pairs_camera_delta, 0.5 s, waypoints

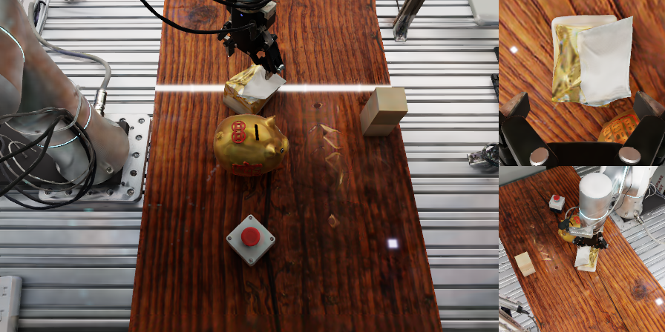R 0 -221 754, 0 37 93, 80 55 -22, 93. Camera 725, -1 -37 -93

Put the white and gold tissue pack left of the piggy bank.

position x=+3 y=-6 z=-9 rotation rx=+0.2 ry=+0.5 rz=-0.2 grip=+1
